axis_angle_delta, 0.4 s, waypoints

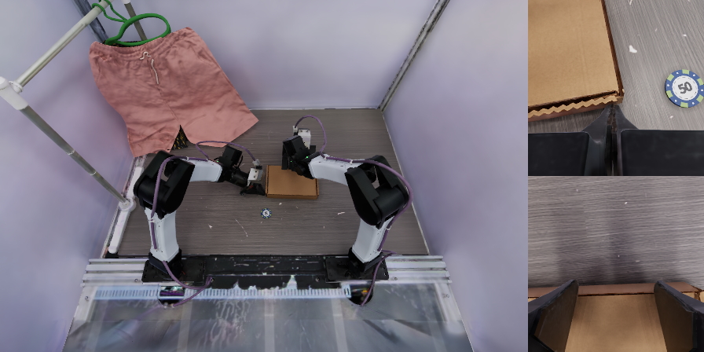R 405 -136 45, 71 -8 -70, -8 -100 3, 69. L 283 3 24, -21 -88 -42, -97 23 -1, 0. Camera -116 -7 855, 49 1 -87, -1 -100 -1

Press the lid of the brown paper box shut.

right position: -0.3 0.2 1.2; rotation: -0.42 0.90 0.13 0.9; gripper: 7.1
left position: 0.3 0.3 0.3; rotation: -0.19 0.04 0.98 0.9
